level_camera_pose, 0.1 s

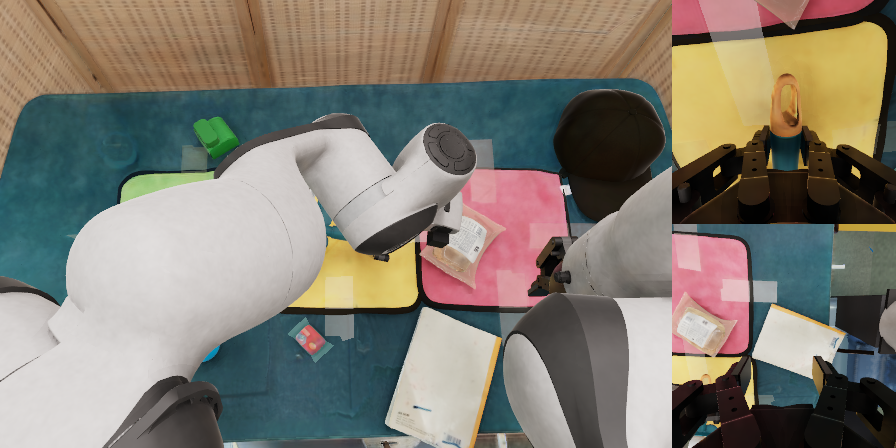R 237 544 107, 3 100 -1, 1 -1 -100, 55. L 59 779 297, -20 98 5, -15 2 -99, 27. Camera 841, -1 92 38, 100 1 0
R559636277503600499501499400055 L515695324480598505485502401027

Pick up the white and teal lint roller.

L506683324480598495520499402000
